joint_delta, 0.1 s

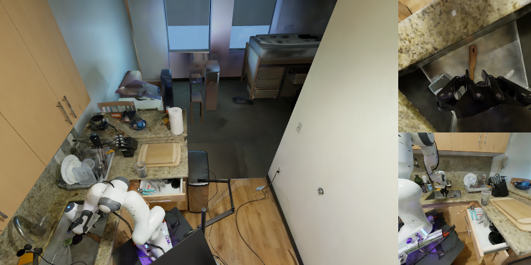R joints 20 19 22 -129 -10 143 19, 382 354 -5, -6 -3 -100, -48 88 0, 44. Camera -611 77 1547, 58 -47 -67, -63 -78 0

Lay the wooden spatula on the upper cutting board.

R541621461568443545542501
